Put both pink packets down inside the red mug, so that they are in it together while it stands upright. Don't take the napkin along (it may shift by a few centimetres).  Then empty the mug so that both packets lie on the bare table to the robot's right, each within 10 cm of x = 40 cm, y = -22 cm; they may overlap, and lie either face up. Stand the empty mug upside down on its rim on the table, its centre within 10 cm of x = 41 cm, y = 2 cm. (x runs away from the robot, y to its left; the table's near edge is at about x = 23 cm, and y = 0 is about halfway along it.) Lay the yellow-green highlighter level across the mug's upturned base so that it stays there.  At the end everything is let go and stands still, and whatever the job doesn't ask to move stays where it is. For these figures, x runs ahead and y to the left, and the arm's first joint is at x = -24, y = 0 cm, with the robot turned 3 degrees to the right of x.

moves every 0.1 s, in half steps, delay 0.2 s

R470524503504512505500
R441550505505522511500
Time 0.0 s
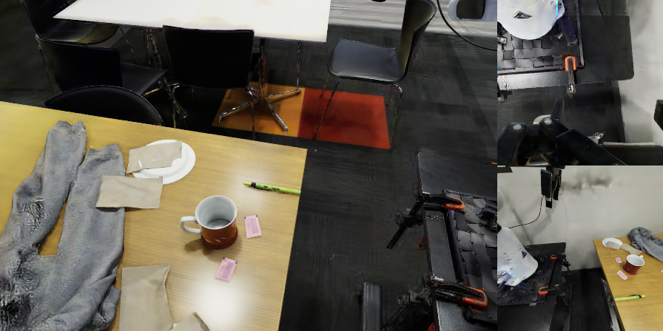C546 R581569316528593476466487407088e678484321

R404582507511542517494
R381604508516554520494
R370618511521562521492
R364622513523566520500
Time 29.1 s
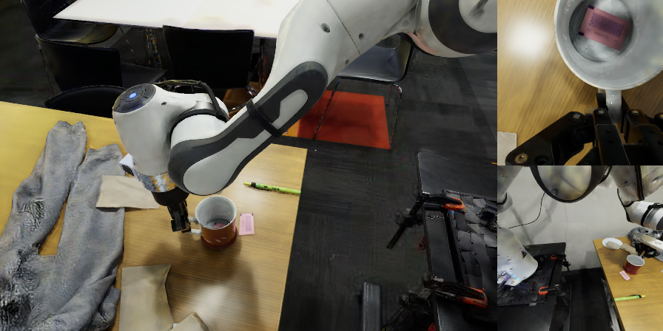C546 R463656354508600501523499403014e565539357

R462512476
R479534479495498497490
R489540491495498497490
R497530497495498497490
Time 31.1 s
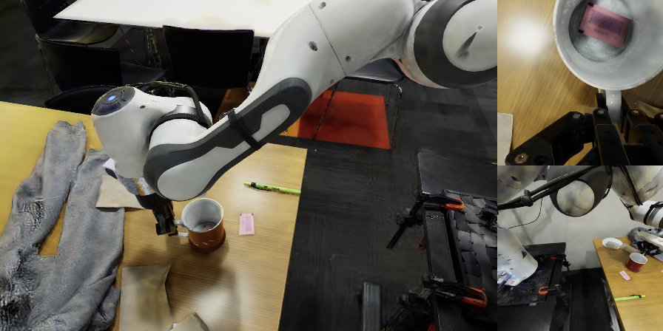C546 R456657352508600500524498403014e562547353

R494472502
R490452503
R494422502
R496398501
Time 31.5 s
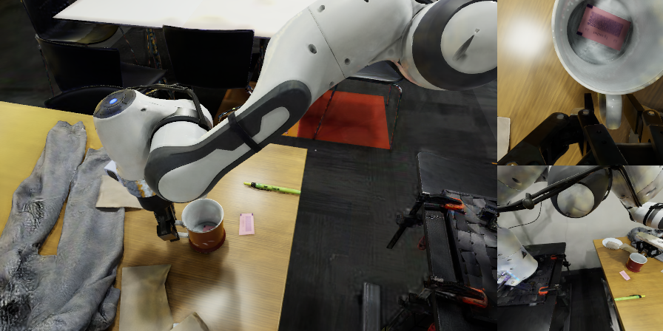C546 R456658352509600500524498403036e562547353

R531388526502534491500
R563388550503570480500
R597416574502602470506
R617444587501618466506
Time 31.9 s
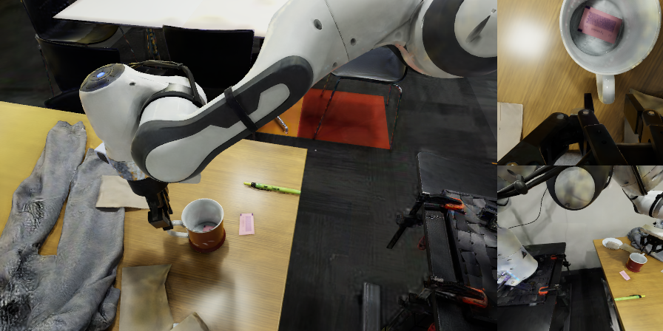C546 R456646353510599498516497401036e563542353

R626476588496626464507
R631498583492630465500
R632514574486630467505e563432571
R632524567484632467500e571426571
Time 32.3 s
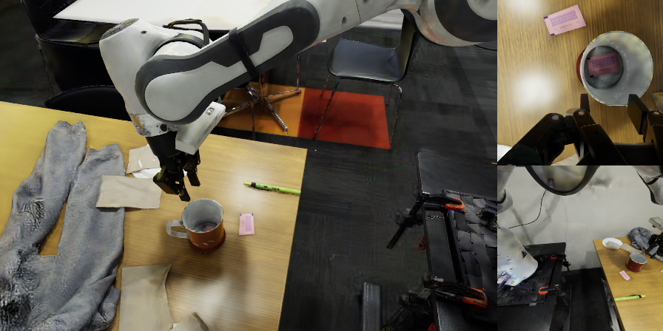C546 R469638366521596485460494408044e568535361

R626540555481630472505
R621554542480630475500
R601566512484604480500
R586572487489580484500
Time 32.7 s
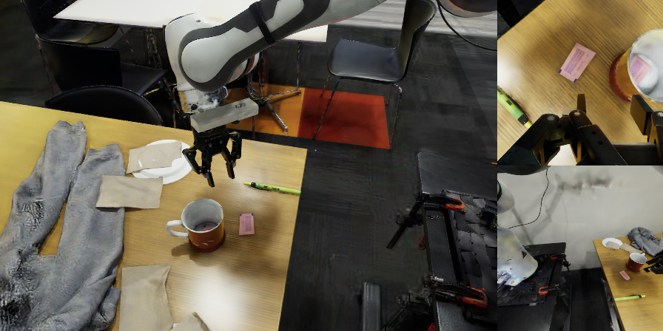C546 R485644377517590459412494452050e576531372

R559546474498548486500
R538518472503528489500
R522494481506516492500
R516484491507510494500
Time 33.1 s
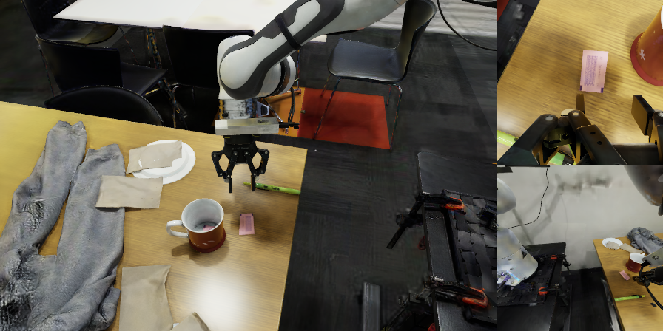C546 R494654379504585447401496486051e583529380

R516484497507508494500
R516488497507508494500
R518492497505506494500
R517498495503504495500
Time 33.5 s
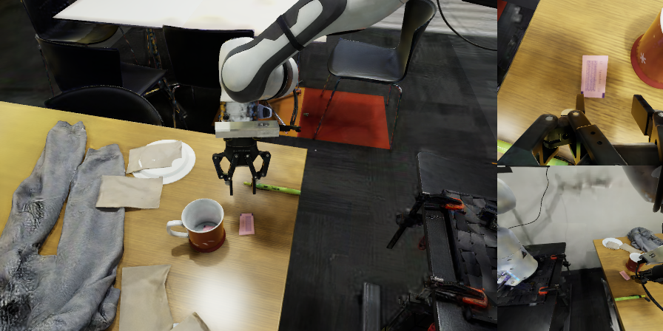C546 R495655377503585447401497490051e584527380

R514504498
R509506502
R502506501
R499504502
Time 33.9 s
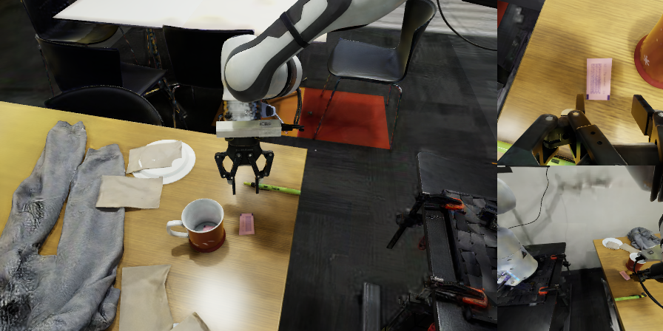C546 R497653376504586449400500493051e585524379

R496502501
R494500500
R494500500
R494500500
R494502500
R494500500
R494500500
R496502499
R496502499
R498502499
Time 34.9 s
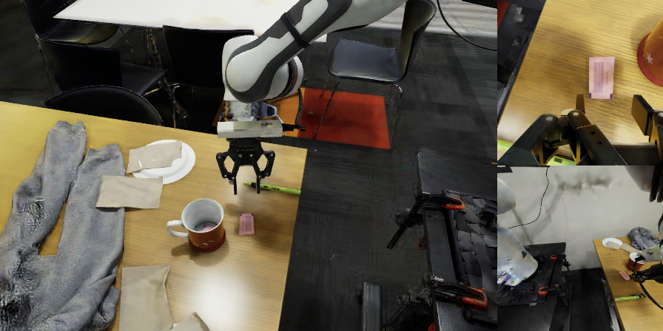C546 R497653377504586449400500493051e585524379

hold
R498526480
R499546463
R500552458
R501556460
R503552468
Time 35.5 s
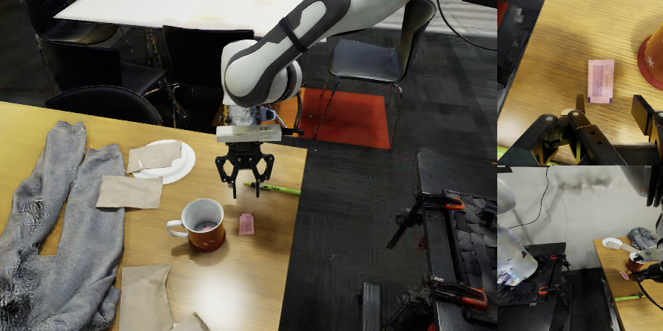C546 R497656374504586448400500493051e584525378

R503544476
R505538482
R505530488
R505520494
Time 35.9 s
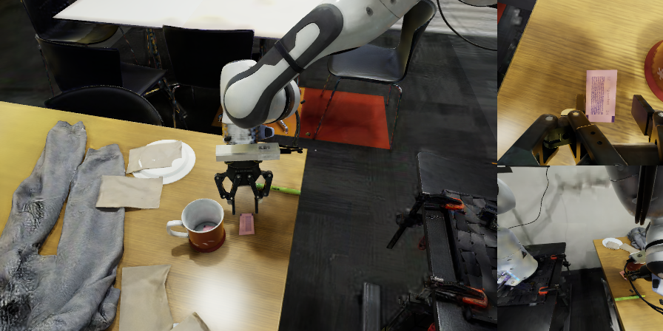C546 R496664369504585448400500492051e581530378

R506516498
R504516501
R505514503
R503516503
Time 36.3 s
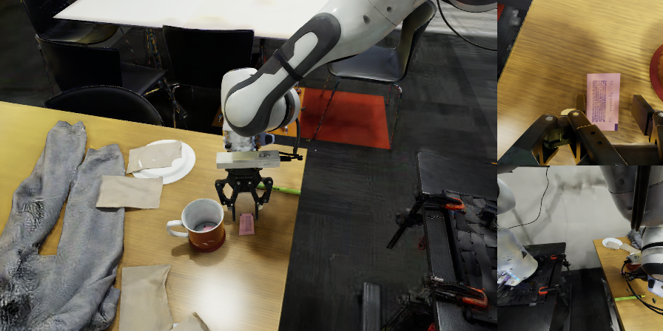C546 R496667367504585447400500493051e581532378

R504518505
R504520505
R502520506
R502516506
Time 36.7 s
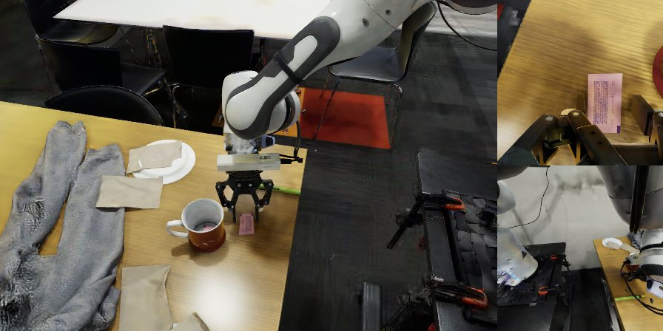C546 R497668366504585447400500493051e580533378

R500512508
R500508508
R500506508
R502506508
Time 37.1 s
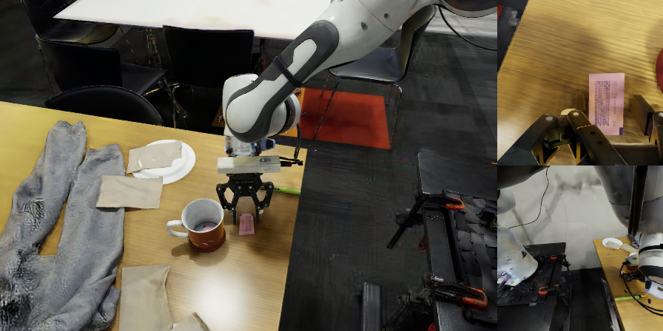C546 R497670366504585447400500493051e580534379

R502508508
R502506508
R502506508
R502506508
R504506507
R504506507
R504506505
R504506507
R504504507502498499460
R504502507502498499460
R504500505502498499460
R505496503502498499462
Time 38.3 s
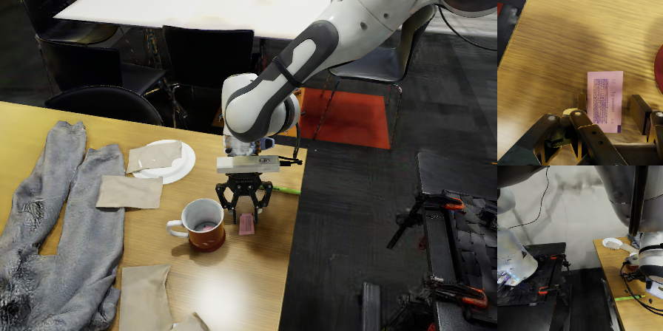C546 R496670367504585448400500493043e580534378

R506480500502498499468
R506464500502498499468
R504428501502500499468
R506396500
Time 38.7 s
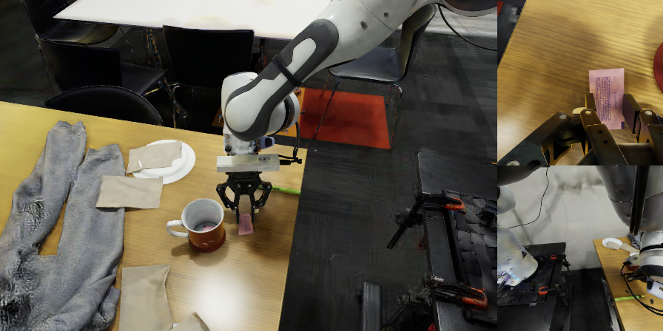C546 R496669367504585448400500493033e580533378

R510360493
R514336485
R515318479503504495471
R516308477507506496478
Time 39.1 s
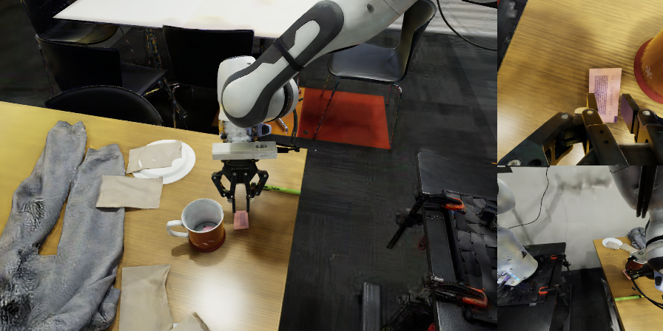C546 R493659370502587451400498492026e582526376

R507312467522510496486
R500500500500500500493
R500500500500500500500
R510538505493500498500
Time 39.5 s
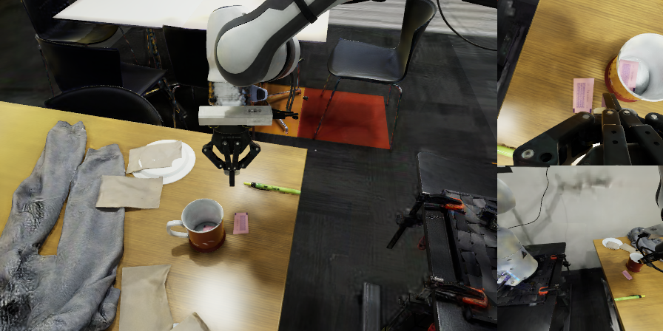C546 R489634369500590457400497493000e586513371

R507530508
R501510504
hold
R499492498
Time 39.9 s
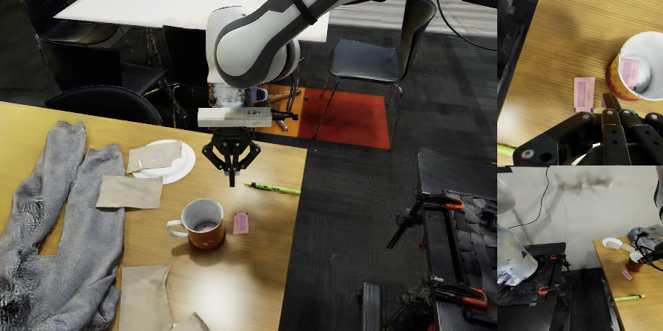C546 R489638370501590457400498494000e585512370

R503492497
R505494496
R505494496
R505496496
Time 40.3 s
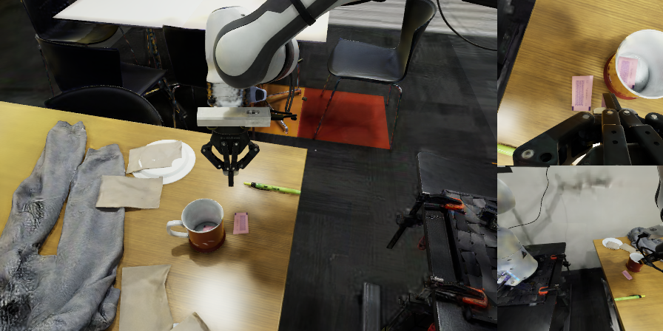C546 R489638370500590457400497494000e585513371

R507498496
R507500494
R505502496
R503502497
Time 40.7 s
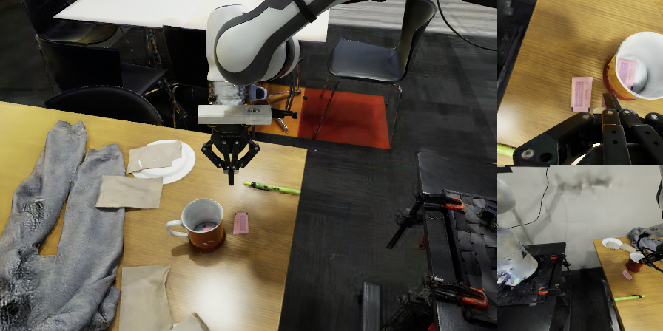C546 R489637370500590456400497494000e586513371

hold
hold
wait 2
R510534520498500499531
R521568542494502495531
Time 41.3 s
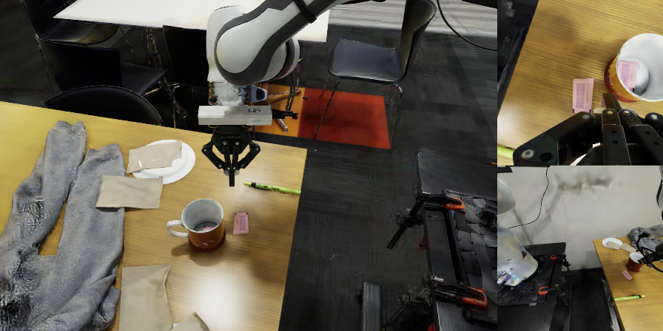C546 R489637370500589455400497493000e586513372

R525596549492504494540
R520612548490504495540
R506584534493502496531
R494550521496500499522
